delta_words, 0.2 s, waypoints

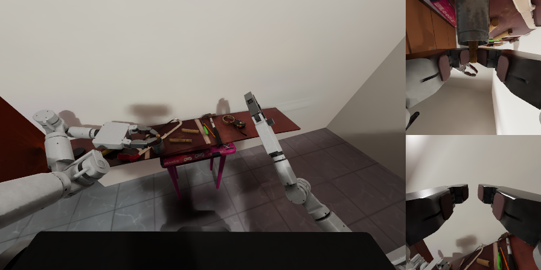R 219 304 571, -29 -45 85, 55 64 53, 34. L -251 522 508, 98 19 8, -7 -5 100, 19. Base. Camera 633, 0 70 71, 100 0 0

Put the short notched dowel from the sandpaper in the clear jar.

R right 0 tipaway 0 close 2 L left 3 down 2 away 1 ccw 1 tipleft 1 open 30
